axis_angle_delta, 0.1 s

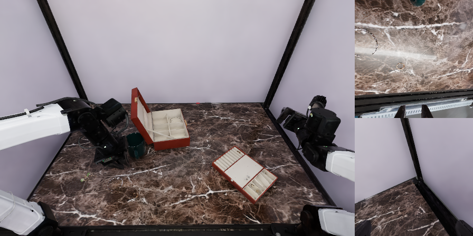R 354 -463 223, 93 -31 -18, -35 -90 -25, 96. L 180 185 153, -1 -30 -95, 26 -92 29, 19. Camera -166 5 652, 76 0 -65, -1 -100 0

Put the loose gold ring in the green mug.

right position: 0.0 0.0 0.0
left position: -0.5 -0.7 -4.0; rotation: 0.51 0.06 0.86 15.6; gripper: 2.5
